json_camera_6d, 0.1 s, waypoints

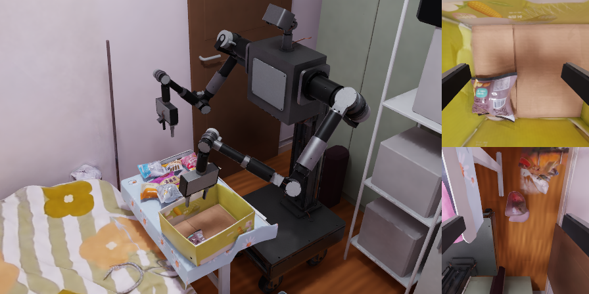R -273 -83 2220, -1 84 55, -56 -46 69, 82. L -100 214 1717, -15 75 65, 79 -30 53, 76. Camera 1316, 0 -83 -56
{"right": {"position": [-0.273, -0.083, 2.220], "rotation": [-0.827, 0.301, -0.475, -0.562, -0.459, 0.689], "gripper": 0.082}, "left": {"position": [-0.100, 0.214, 1.717], "rotation": [-0.589, -0.595, 0.547, 0.794, -0.302, 0.527], "gripper": 0.076}}

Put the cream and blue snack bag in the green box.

{"right": {"position": [-0.273, -0.083, 2.220], "rotation": [-0.827, 0.301, -0.475, -0.562, -0.458, 0.689], "gripper": 0.082}, "left": {"position": [-0.111, 0.161, 1.799], "rotation": [-0.564, -0.616, 0.550, 0.815, -0.304, 0.494], "gripper": 0.080}}
